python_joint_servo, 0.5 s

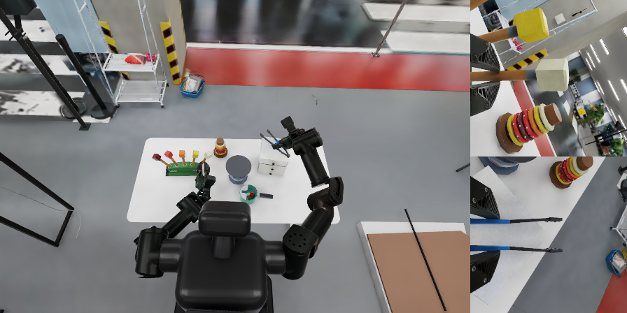R joints -69 -38 47 -69 -27 62 42, 673 -272 212, 47 36 -80, 61 -79 0, 41. L joints -17 22 -44 -87 10 12 43, 601 148 103, 99 10 -9, 5 -91 -41, 14. Camera -169 -22 1339, 55 -1 -83, 1 -100 2
right.servo_j([-1.198, -0.670, 0.818, -1.204, -0.468, 1.088, 0.728])
right.gripper.move(0.041)
left.servo_j([-0.291, 0.392, -0.761, -1.522, 0.174, 0.203, 0.748])
left.gripper.move(0.014)

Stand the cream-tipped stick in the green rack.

right.gripper.move(0.040)
left.servo_j([-0.292, 0.385, -0.764, -1.459, 0.168, 0.144, 0.742])
left.gripper.move(0.010)
